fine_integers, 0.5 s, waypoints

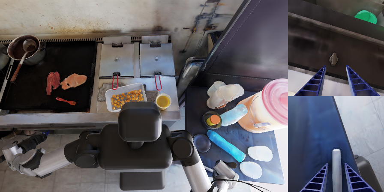R -186 -561 20, -12 -23 -97, -90 43 0, 36. L 121 688 128, 53 -7 -85, -21 95 -21, 45. Camera -39 -37 1279, 35 -1 -94, -3 -100 0
-18644,-56096,2045,15504,-24624,1989,3627,12081,68842,12758,-3540,25663,-1991,4497

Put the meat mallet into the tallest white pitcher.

-18677,-56158,1653,15503,-24622,1998,2192,12086,68842,12766,-3546,25651,-1980,4510
